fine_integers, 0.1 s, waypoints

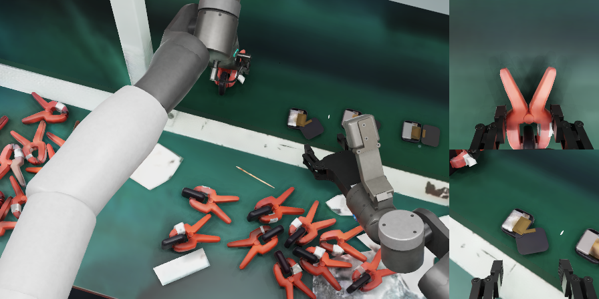R 545 -51 52, 68 49 -54, 58 -82 -1, 54. L 657 157 31, 29 2 -96, 6 -100 0, 42. Camera 111 3 1049, 35 10 -93, 28 -96 0
54504,-5144,5179,-24102,-7602,-13072,5418,65659,15706,3127,-30980,-907,-4596,4206

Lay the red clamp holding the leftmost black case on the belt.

55272,-4604,4649,-24102,-7606,-13071,6582,65639,15755,3064,-30957,-926,-4574,6000
